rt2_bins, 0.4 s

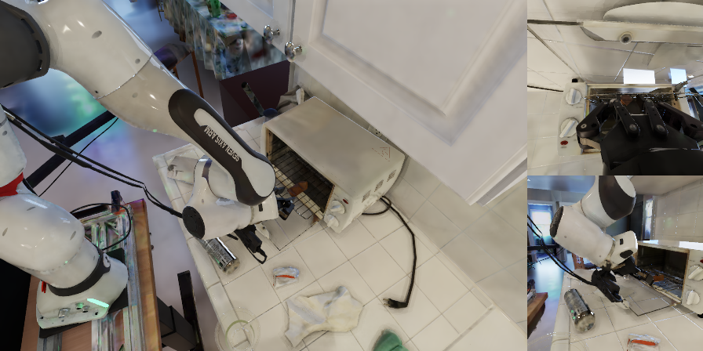R 556 16 79, 76 30 -57, -35 94 3, 41. Camera 327 -380 755, 23 57 -79, 93 -37 0

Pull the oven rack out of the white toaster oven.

0 123 127 128 128 128 128 136
